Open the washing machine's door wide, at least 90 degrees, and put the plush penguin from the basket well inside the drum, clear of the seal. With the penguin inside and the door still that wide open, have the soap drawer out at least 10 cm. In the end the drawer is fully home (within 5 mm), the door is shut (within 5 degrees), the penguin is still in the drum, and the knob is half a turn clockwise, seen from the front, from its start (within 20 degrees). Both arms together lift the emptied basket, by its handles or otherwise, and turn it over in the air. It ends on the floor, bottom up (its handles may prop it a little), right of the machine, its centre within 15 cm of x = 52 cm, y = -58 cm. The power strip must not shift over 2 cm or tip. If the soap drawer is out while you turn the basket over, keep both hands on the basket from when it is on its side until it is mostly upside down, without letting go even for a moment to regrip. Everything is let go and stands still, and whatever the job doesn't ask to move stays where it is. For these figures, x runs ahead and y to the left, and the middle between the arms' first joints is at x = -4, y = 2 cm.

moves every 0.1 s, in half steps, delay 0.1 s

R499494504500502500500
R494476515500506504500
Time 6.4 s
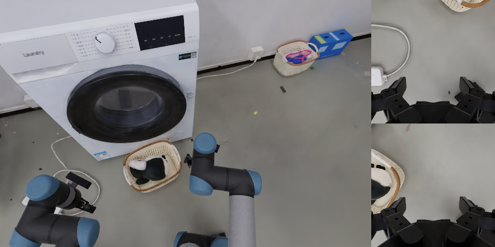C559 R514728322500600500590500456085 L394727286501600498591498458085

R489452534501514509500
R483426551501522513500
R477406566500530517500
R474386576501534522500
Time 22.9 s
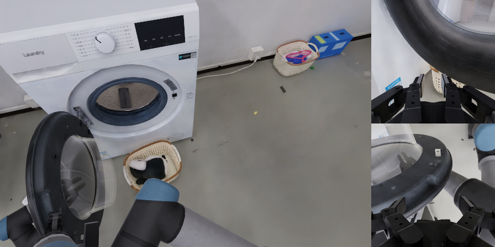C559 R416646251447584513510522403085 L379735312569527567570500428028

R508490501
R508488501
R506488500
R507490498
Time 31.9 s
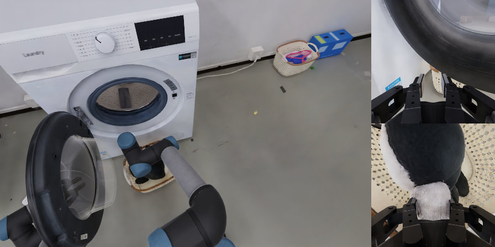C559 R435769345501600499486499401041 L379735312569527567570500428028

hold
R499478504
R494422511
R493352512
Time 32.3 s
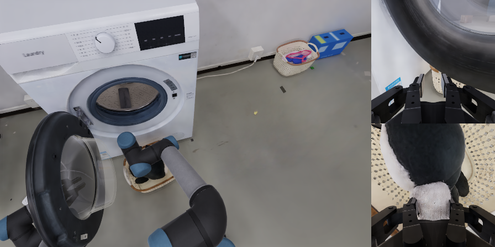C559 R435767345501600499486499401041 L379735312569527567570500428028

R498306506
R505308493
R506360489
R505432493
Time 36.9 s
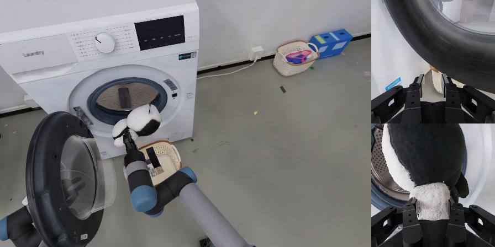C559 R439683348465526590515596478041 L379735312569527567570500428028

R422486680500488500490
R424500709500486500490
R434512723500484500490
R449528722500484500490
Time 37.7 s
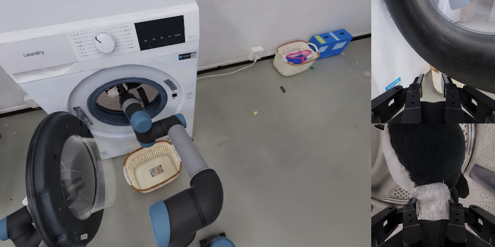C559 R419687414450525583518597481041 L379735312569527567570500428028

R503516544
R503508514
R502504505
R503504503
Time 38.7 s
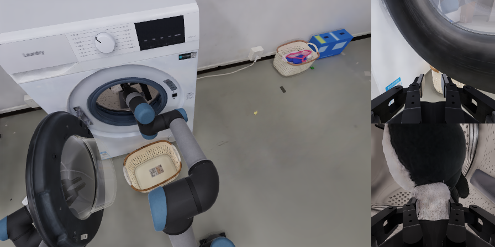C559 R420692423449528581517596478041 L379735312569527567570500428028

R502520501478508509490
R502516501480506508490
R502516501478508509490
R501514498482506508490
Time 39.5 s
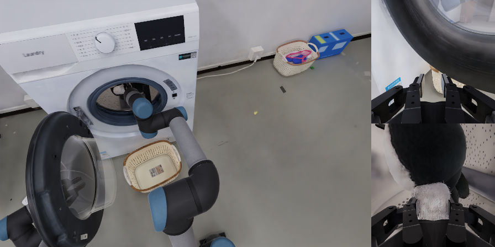C559 R421701424452544576505587452041 L379735312569527567570500428028

R503504499488504504490
R503502499488504504490
R503500499490504505490
R501500498492504505490
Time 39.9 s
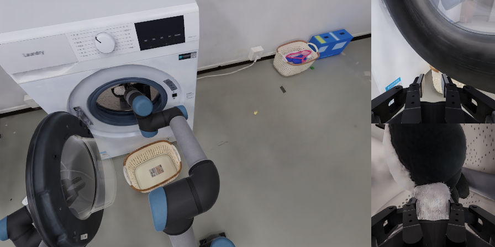C559 R421704424453549573501583445041 L379735312569527567570500428028

R503500499492504504490
R503498499494502504490
R503500499495502502490
R502498501495502502490
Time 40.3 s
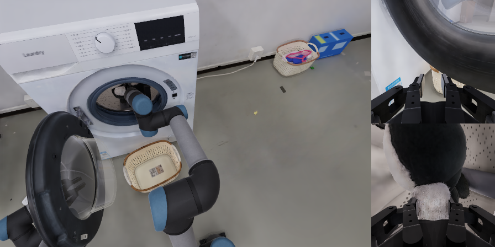C559 R421705424453552572498580441041 L379735312569527567570500428028

R502500501495504502490
R500500500495502502490
R501502498495502502490
R501504498493502502490
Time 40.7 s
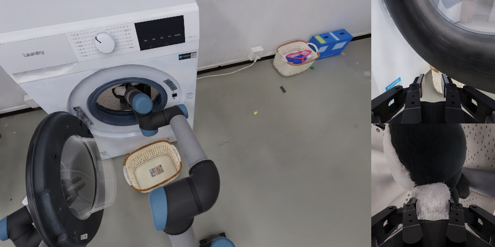C559 R421706424453554571496578438041 L379735312569527567570500428028

R502504501495502502490
R502502501495502502490
R502502501495502502490
R502504501495502502490
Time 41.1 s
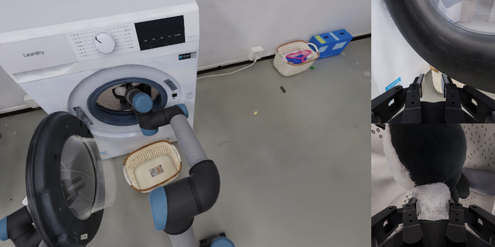C559 R421707424454555569495576435041 L379735312569527567570500428028

R502504501495502502490
R502504501495502502490
R500504500495502502490
hold
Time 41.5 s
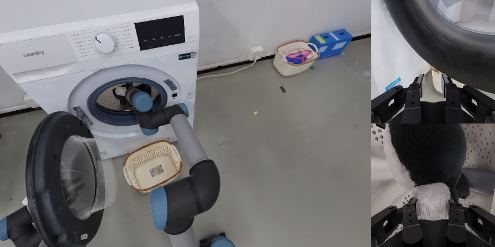C559 R421708424454557568493574433041 L379735312569527567570500428028

hold
R500502500498500499525
R500502500498500499525
R500502500500500500525
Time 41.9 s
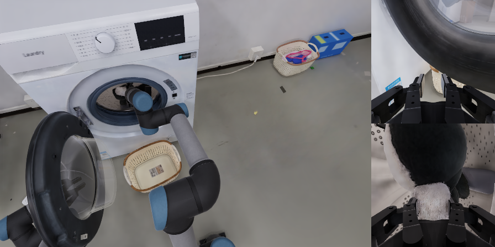C559 R421708424454557567493573432044 L379735312569527567570500428028

R500502500500500500518
R500502500500500500505
hold
hold
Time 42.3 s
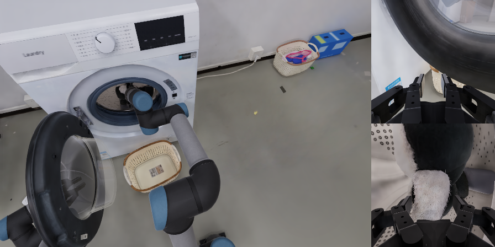C559 R421708424454558567493573432066 L379735312569527567570500428028

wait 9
R502486488504500500500
R505446451517498500500
R513390396533496497500
R524342338550494497500
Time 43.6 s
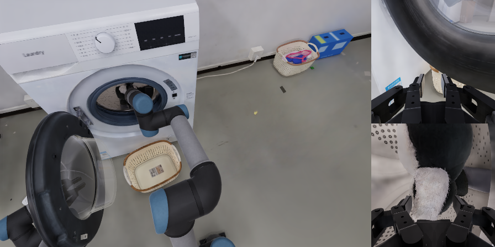C559 R422703419453554570493577437066 L379735312569527567570500428028

R538322294558494498500
R556326265564496500500
R567346256561498501500
R572378271557500502500
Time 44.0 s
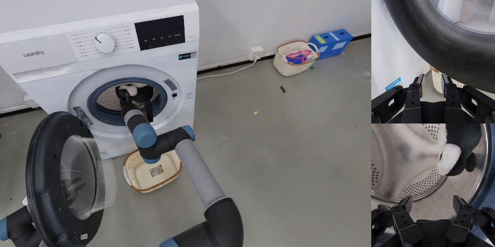C559 R430675384452527583496594467066 L379735312569527567570500428028

R566410311546500502500
R547446374529500502500
R522474440515500501500
R505490481
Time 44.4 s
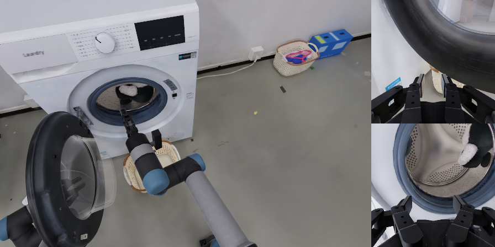C559 R441661354452505587494599492066 L379735312569527567570500428028

R498494495
R498496495
R500496496
R501496496
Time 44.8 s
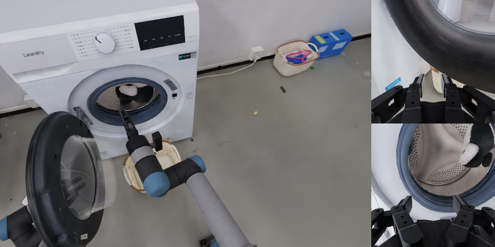C559 R441661353452504587494600493066 L379735312569527567570500428028

R501496498
hold
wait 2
R493490502
R475466510504496501500
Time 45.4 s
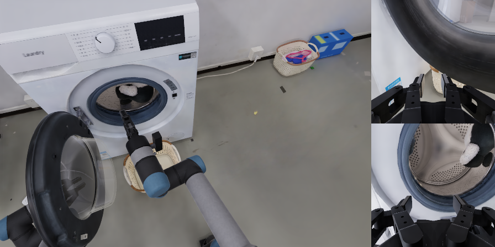C559 R441660352452503587494600493066 L379735312569527567570500428028

R450434520507492503500
R425404530513488505500
R403382530517486506500
R390368527519482507500
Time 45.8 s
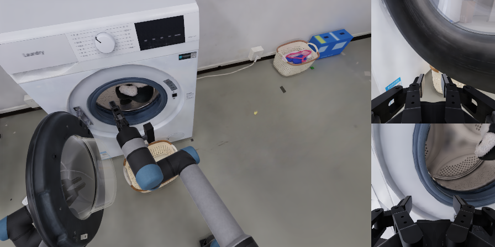C559 R431647356447497585492600498066 L379735312569527567570500428028

R382364520519482505500
R380366513519480505500
R385376504521482508500
R396390498518484509500
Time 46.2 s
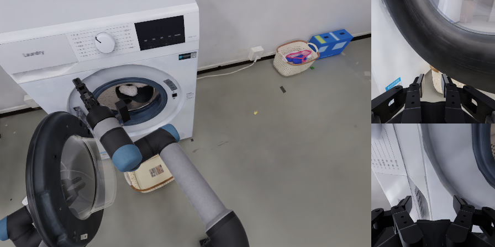C559 R411622359439485577488599510066 L379735312569527567570500428028

R411410492514486507500
R431434491511490504500
R455462494507492503500
R477486498
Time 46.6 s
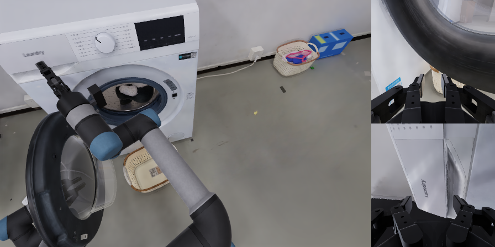C559 R397606358434475571482597518066 L379735312569527567570500428028

R493500502
R497504501
R497502501
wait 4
R498500512
R495498524
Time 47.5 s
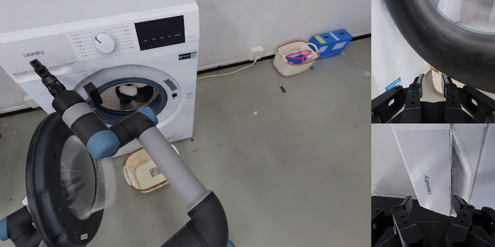C559 R395605357433474569482597519066 L379735312569527567570500428028

R494496534
R495496530
R496498528
R497500526
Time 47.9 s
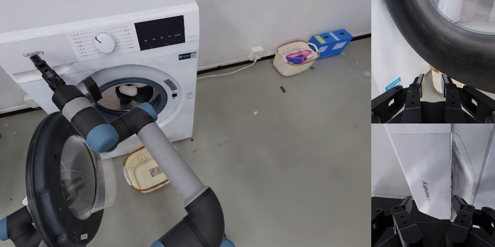C559 R393604362433474569482597519066 L379735312569527567570500428028

R499500519
R500500511
R503496503
R503492503
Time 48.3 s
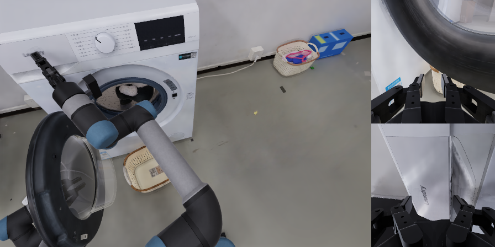C559 R393605364433474569482597518066 L379735312569527567570500428028

R503490503
R503488503
R503490503
R503490503
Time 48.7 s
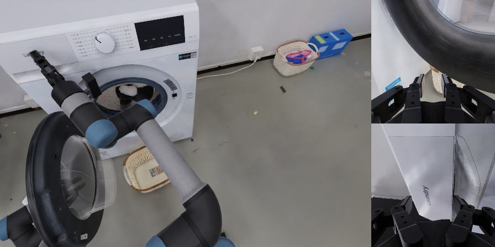C559 R393603364433474569482597518066 L379735312569527567570500428028

R504490501
R504490501
R506490500
R506490500
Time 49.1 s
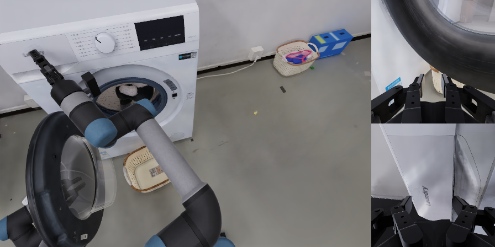C559 R392603365432475569482597518066 L379735312569527567570500428028

R507490498
R507490498
R509490493
R511490487
R513490477
R514492469
R514492463
R515492461
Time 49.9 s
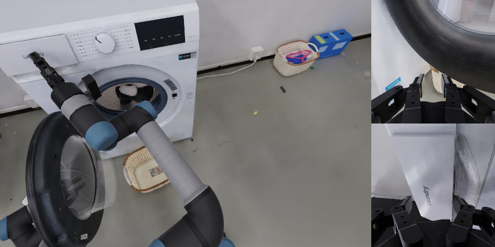C559 R394603362433475569482597518066 L379735312569527567570500428028

R515492461
R515490461
R512490468
R511490470
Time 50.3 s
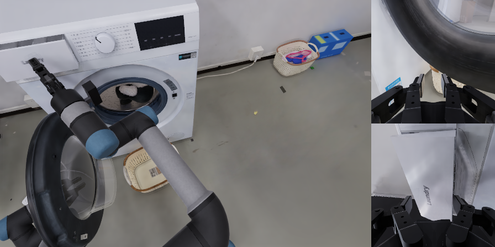C559 R395603356433475570482597518066 L379735312569527567570500428028

R513490466
R515490459
R515490459
R515490459
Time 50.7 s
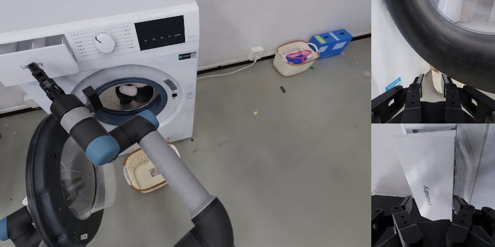C559 R397603352433475570482597518066 L379735312569527567570500428028

R515490461
R513490466
R513490466
R513490464
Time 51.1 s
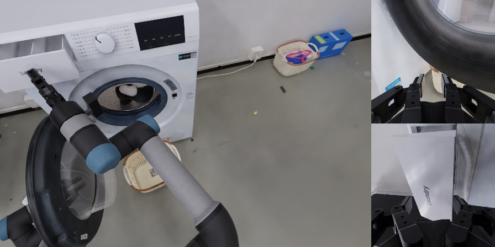C559 R398603346433475570482597518066 L379735312569527567570500428028

R515490459
R515490459
R515490459
R515490459
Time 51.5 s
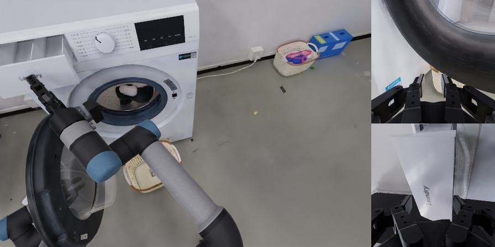C559 R400603341433475570483597518066 L379735312569527567570500428028

R512490468
R510490478
R507490488
R506496489
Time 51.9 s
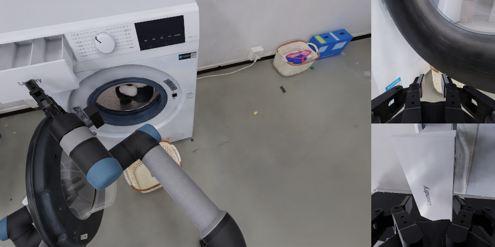C559 R401603337433475570483597518066 L379735312569527567570500428028

R505502491
R505506491
R505510493
R502506494
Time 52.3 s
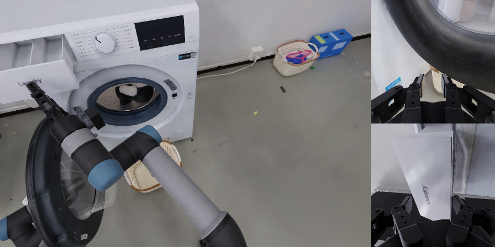C559 R401604337433474570482597518066 L379735312569527567570500428028

R502504494
R501498496
hold
R505498487
R508500479
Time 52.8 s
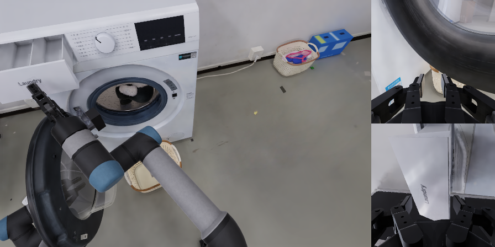C559 R401605336433474569482597518066 L379735312569527567570500428028

R507500475
R506500477
R506500479
R508500479
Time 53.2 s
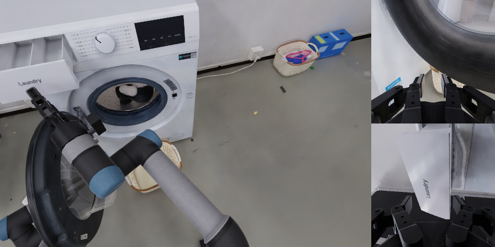C559 R402605333433474569482597518066 L379735312569527567570500428028

R506500483
R506500485
R503500491
R502500494
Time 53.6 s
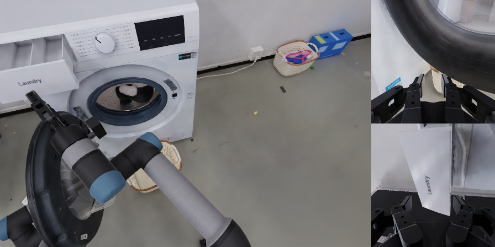C559 R403605330433474569482597518066 L379735312569527567570500428028

R501488496
R501476498
R501466498
R501470498
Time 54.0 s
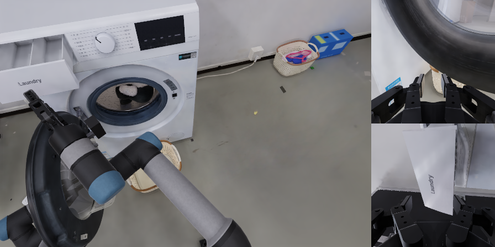C559 R403602329433474569482597519066 L379735312569527567570500428028

R500484500
R499494502
hold
hold
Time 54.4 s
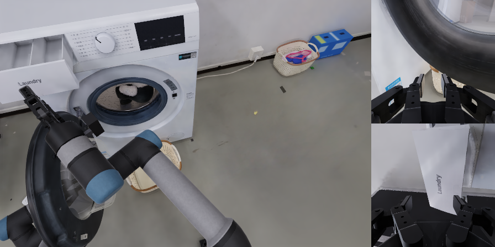C559 R403599329433474569482597519066 L379735312569527567570500428028

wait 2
R495502513
R493502525
R492502533
R491500535
R492500527
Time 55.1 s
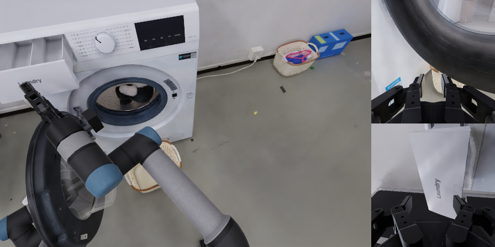C559 R402600333433474569482597519066 L379735312569527567570500428028

R494500523
R495502519
R494502528
R492502533
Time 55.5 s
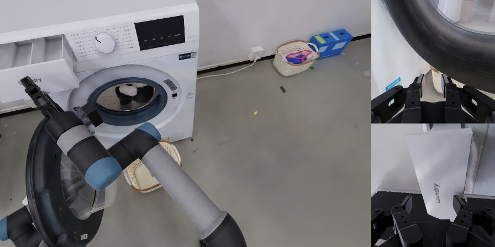C559 R401599337433474569482597519066 L379735312569527567570500428028

R491502535
R491502535
R491502535
R490502537
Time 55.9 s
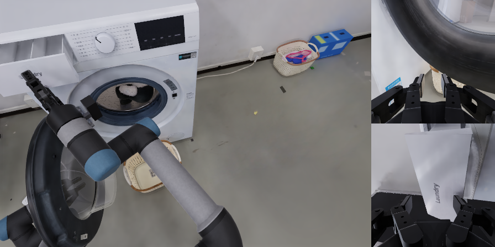C559 R399599342433474569482597519066 L379735312569527567570500428028

R490502537
R491502535
R492502533
R491502535
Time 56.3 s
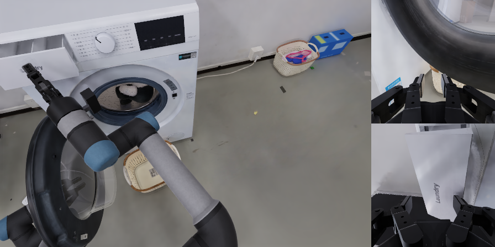C559 R398599348433474569482597519066 L379735312569527567570500428028

R491502535
R490504537
R491504535
R490504537
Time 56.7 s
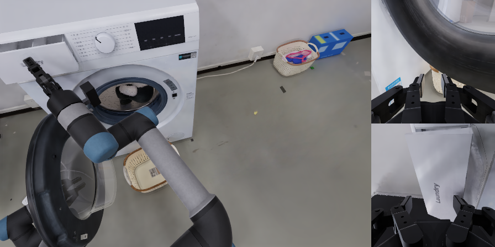C559 R396599353433474569482596519066 L379735312569527567570500428028

R490504537
R491504535
R493504530
R495504524
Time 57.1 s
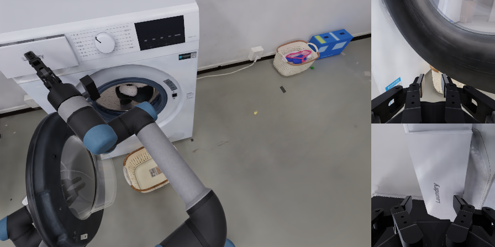C559 R395599359433474569482596519066 L379735312569527567570500428028

R496504522
R496504522
R496504516
R498504510
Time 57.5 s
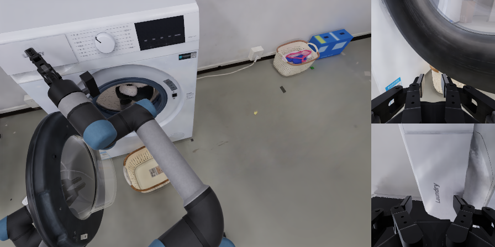C559 R394599362433474569482596519066 L379735312569527567570500428028

R503504497
R504502489
R507500481
R508498479
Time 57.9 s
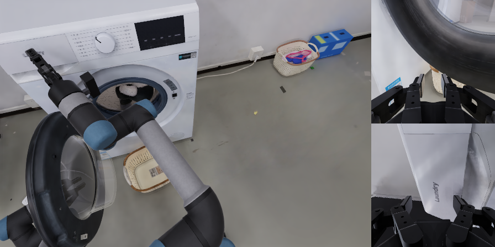C559 R394600361433474569482597519066 L379735312569527567570500428028

R508498479
R507498481
R505496481
R506496485
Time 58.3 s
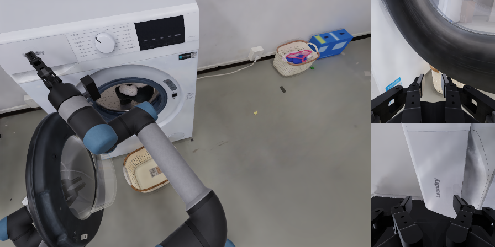C559 R395600358433474569482597518066 L379735312569527567570500428028

R504488482
R508480479
R508474473
R510474474
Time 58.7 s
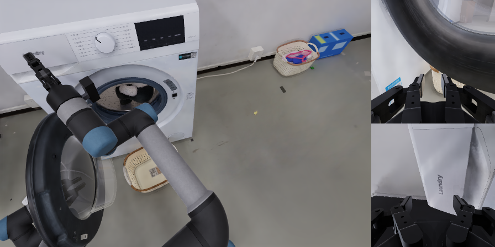C559 R396598356433474569482597518066 L379735312569527567570500428028

R507482481
R504488489
R502494494
R502494494
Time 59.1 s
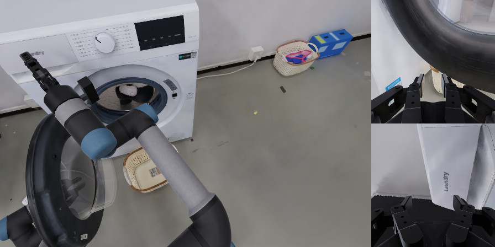C559 R396596353433474569482597518066 L379735312569527567570500428028

R501496496
R501496496
R501498498
hold
R504498501501502498500
R510498508503506493500
R522496517504512482500
R533494527508518473500
R545494534510524463500
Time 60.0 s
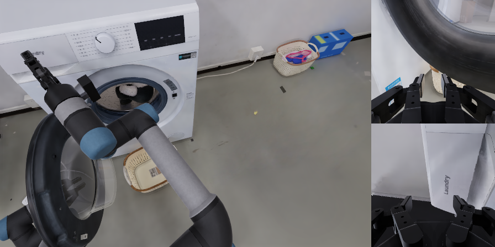C559 R398595355434478572490597521066 L379735312569527567570500428028

R556494540512528455500
R566496540513530449500
R575496541512530445500
R580498536510528440500
